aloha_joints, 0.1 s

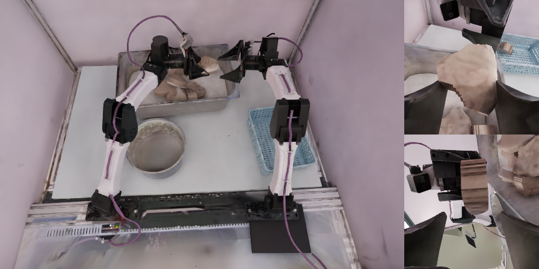R joints 2 132 117 -21 -71 64, 515 -118 254, 24 95 -19, -17 -15 -97, 83. L joints -20 142 128 4 62 -2, 534 -49 231, 13 -99 -7, -97 -14 19, 64. Camera -158 -29 966, 46 -1 -89, -1 -100 1
[-0.351, 2.481, 2.229, 0.067, 1.085, -0.038, 0.76, 0.034, 2.303, 2.048, -0.372, -1.235, 1.109, 0.99]

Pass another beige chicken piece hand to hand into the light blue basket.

[-0.351, 2.481, 2.229, 0.065, 1.085, -0.038, 0.63, 0.042, 2.303, 2.009, -0.269, -1.238, 1.155, 0.99]
